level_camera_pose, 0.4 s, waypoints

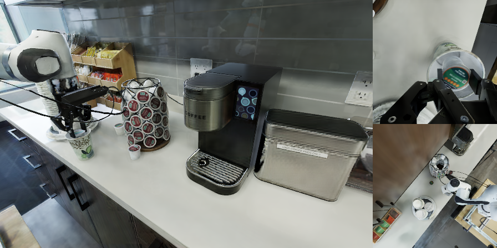R -421 345 595, -6 100 2, -44 0 -90, 44. Camera 462, -1 47 88, 100 3 0
R395586399494600502456500410044

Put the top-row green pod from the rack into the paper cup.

R395586399494600502456499410033
